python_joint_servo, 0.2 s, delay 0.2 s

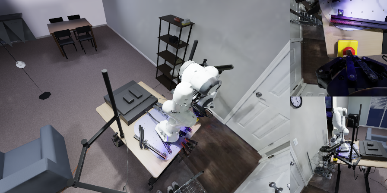R joints 96 -10 -19 -167 -8 150 1, 291 -53 103, -14 2 -99, 9 100 1, 0. Camera -542 -226 1141, 47 49 -73, 73 -68 0
arm.servo_j([1.682, -0.172, -0.330, -2.922, -0.136, 2.616, 0.011])
arm.gripper.move(0.000)

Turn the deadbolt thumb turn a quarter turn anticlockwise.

arm.servo_j([1.621, -0.458, -0.274, -2.875, -0.234, 2.286, 0.128])
